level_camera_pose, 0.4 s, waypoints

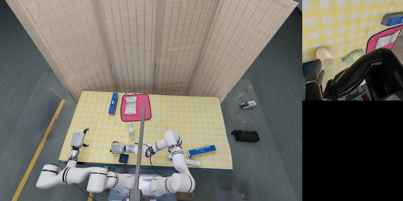R -219 1295 377, -5 98 22, -99 -2 -16, 95, tips -18 73 139, -24 156 136, -30 87 92, -42 91 72, -59 88 68. L -442 1195 425, 47 77 44, -5 -47 88, 104, tips 11 63 140, 21 158 138, 32 81 94, 39 80 74, 53 87 60. Camera 1418, 2 84 54, 100 -3 0
R445824344495598522401498484095t500500500i500500500m500500500r500500500l500500500 L390799356547577544495453588104t500500500i500500500m500500500r500500500l500500500

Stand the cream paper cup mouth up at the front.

R439826344494597525403500477093
